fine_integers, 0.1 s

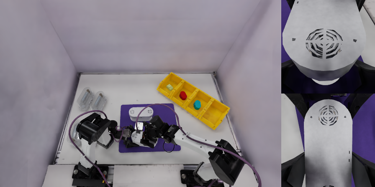R 191 0 81, 6 70 -72, 100 -10 -1, 70. L 193 42 23, -12 -99 -12, -99 11 5, 61. Camera -83 6 989, 55 3 -84, 4 -100 -1
19086,-4,8126,-18662,-16815,-7484,7001,19348,4160,2288,12325,-13216,10334,6140

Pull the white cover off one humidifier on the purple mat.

19199,-1,9310,-18692,-16663,-7576,2969,19510,4531,1168,13158,-12835,10042,1999
